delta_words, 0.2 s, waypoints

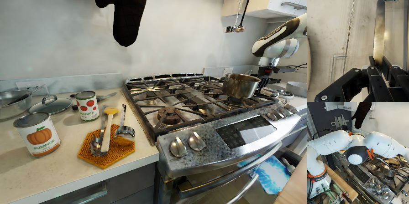R 718 294 772, 1 100 -8, -96 -2 -29, 15. Camera 324, 2 46 89, 100 -4 0

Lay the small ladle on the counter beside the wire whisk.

R right 3 down 12 away 8 tipaway 2 tipright 1 close 15
